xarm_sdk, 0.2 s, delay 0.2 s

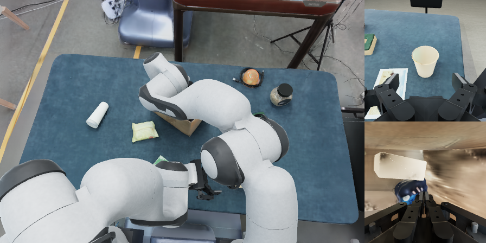R 527 -2 69, -29 -44 -85, -45 -72 53, 2. L 268 -131 119, 18 -81 -55, -98 -22 0, 85. Camera 66 -10 1087, 40 3 -92, 10 -100 1
right.set_servo_cartesian([527.5, -1.7, 68.6, 148.1, 0.2, -32.4])
right.set_gripper_position(15)
left.set_servo_cartesian([267.9, -131.5, 118.7, 180.0, -56.6, -77.5])
left.set_gripper_position(849)

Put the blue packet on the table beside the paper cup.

right.set_servo_cartesian([515.5, -20.6, 66.8, 148.0, 0.3, -32.4])
right.set_gripper_position(0)
left.set_servo_cartesian([267.7, -131.5, 118.6, 180.0, -56.5, -77.5])
left.set_gripper_position(850)
